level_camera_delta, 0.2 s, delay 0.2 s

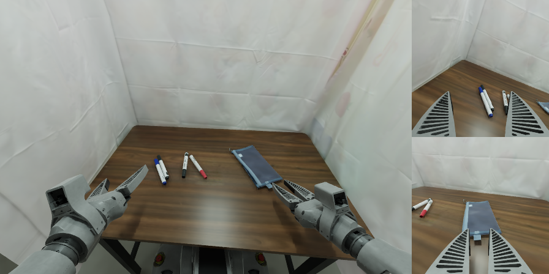R 267 498 352, -24 41 88, 96 0 26, 40. L -244 410 324, -3 36 93, 94 -31 15, 119. Base. Camera 567, 0 62 78, 100 0 0

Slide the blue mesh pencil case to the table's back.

R495519506499495500501 L500500500 B500500500
